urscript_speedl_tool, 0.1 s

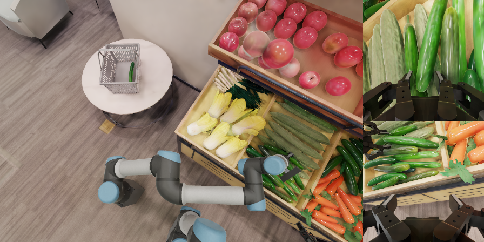R 552 914 -163, 2 74 67, 70 47 -54, 85. L 551 962 154, 60 77 21, -62 61 -48, 36. Camera 1298, 0 93 37, 100 0 0

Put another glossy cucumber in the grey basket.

speedl(in_tool([0.000, 0.000, 0.000, 0.00, 0.00, 0.00]), a=5) # right
rq_move(0) # right
speedl(in_tool([0.000, 0.000, 0.000, 0.00, 0.00, 0.00]), a=5) # left
rq_move(147) # left
